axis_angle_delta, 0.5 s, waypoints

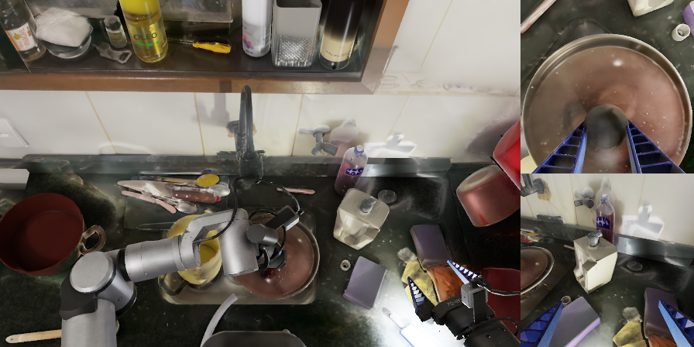R 338 -420 191, 89 36 -28, 38 -93 0, 103. L 425 -81 94, 30 -36 -88, -77 -64 0, 41. Camera 36 -18 1160, 49 -2 -87, 0 -100 2

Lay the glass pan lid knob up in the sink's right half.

left position: 2.2 1.0 -10.0; rotation: 0.44 0.75 0.50 0.7; gripper: 0.0
